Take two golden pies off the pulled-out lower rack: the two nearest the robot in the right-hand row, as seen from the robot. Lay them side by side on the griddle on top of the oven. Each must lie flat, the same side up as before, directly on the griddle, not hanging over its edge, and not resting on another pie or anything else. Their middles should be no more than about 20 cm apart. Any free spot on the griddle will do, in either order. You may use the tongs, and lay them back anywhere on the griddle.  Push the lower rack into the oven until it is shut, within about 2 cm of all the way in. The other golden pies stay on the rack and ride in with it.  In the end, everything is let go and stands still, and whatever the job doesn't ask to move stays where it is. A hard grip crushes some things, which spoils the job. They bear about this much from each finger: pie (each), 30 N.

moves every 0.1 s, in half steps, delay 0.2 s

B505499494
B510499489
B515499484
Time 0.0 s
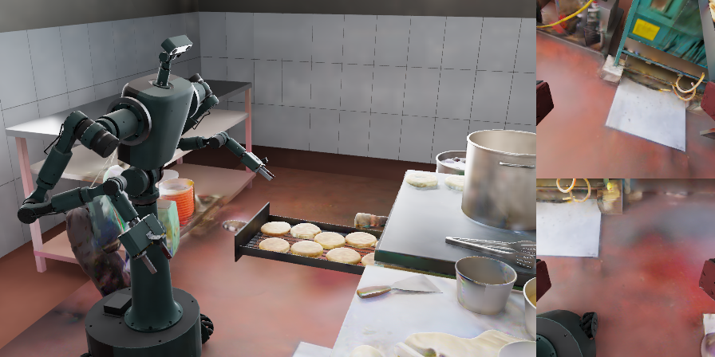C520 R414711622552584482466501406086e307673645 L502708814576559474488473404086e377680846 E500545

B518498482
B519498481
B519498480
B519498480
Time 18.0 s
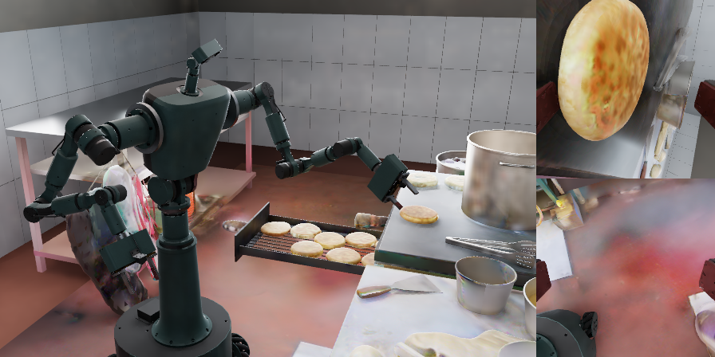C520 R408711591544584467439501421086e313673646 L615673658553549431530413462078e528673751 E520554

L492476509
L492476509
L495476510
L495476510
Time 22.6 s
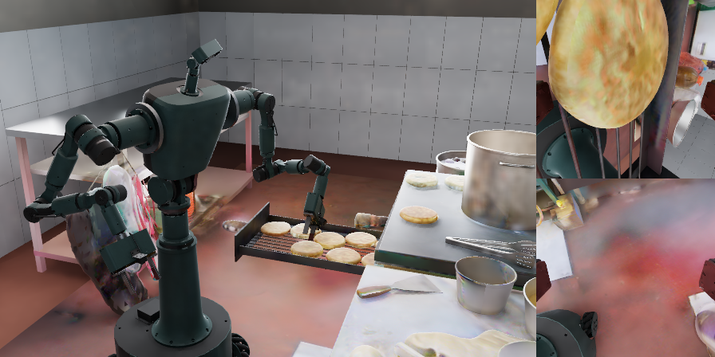C520 R408711591544584467439501421086e313673646 L534726699474568432475427436086e505692801 E520554

L494500481
L493504485
L494510487
L496512487
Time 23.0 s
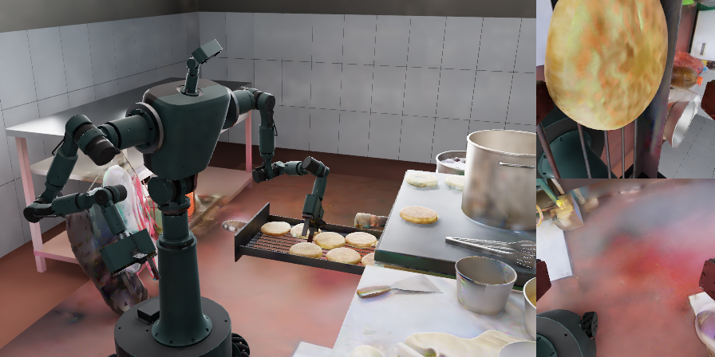C520 R408711591544584467439501421086e313673646 L533726695474568432475427436086e505693798 E520554

L496512489
L497502490
L498494494
L499494496
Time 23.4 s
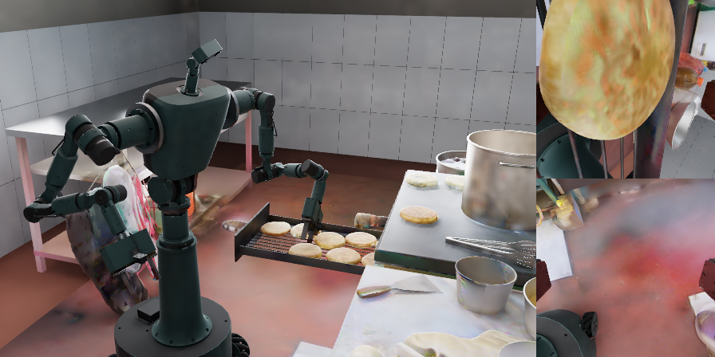C520 R408711591544584467439501421086e313673646 L532728692474568432476427436086e504693797 E520554

L498492494
L499484498496500501494
L501478502491500505494
L497482497489500505488
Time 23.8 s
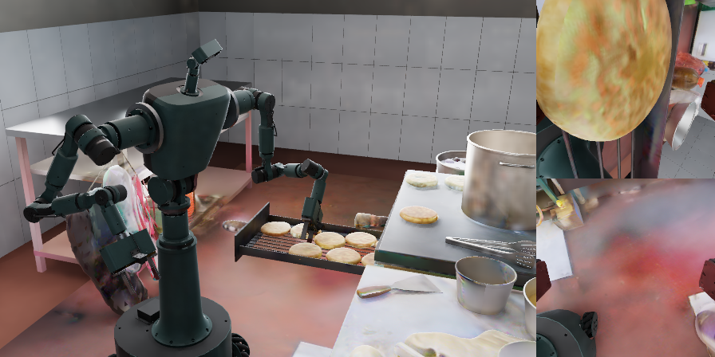C520 R408711591544584467439501421086e313673646 L532727691474568432475427436085e504694796 E520554

L495488491490500503488
L493494485490500503488
L492496481489500505488
L495502489495500504488
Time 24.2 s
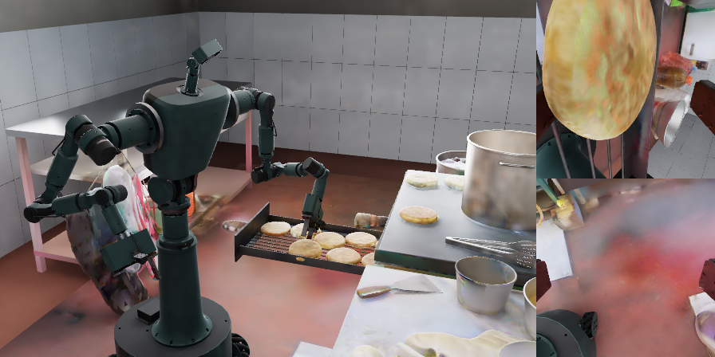C520 R408711591544584467439501421086e313673646 L532724691472563427478422441071e504694797 E520554

L501510502500500500488
L501506502500500500488
L500502500500500500488
L499500498500500500488
